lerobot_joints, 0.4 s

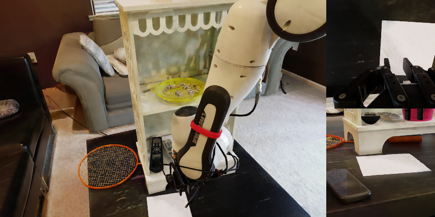R joints 19 63 -2 -107 2 171 41, 533 165 128, 2 -1 -100, 41 91 0, 29. Camera 126 532 798, 71 -50 -51, -59 -80 -4
{"j1.pos": 19.0, "j2.pos": 63.1, "j3.pos": -1.8, "j4.pos": -106.8, "j5.pos": 1.9, "j6.pos": 170.7, "j7.pos": 41.5, "grip.pos": 33}

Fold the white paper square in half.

{"j1.pos": 20.6, "j2.pos": 68.5, "j3.pos": -3.1, "j4.pos": -100.6, "j5.pos": 3.2, "j6.pos": 171.2, "j7.pos": 44.2, "grip.pos": 34}
